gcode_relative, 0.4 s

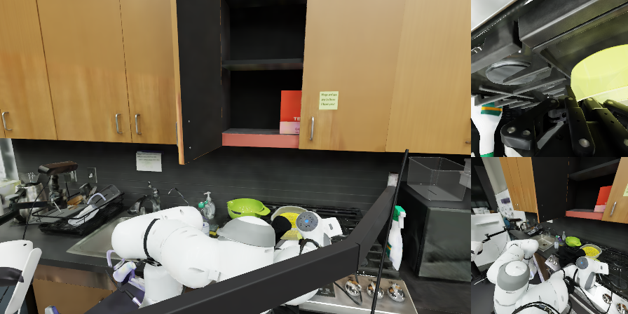R 540 -372 272, 77 -5 -63, 20 96 17, 8. Camera -487 -521 861, 85 48 -22, 49 -87 0

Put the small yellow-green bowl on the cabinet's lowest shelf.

G91 G1 X-6.5 Y-10.5 Z43.9 A0.2 B-0.3 C0.0 S0.2
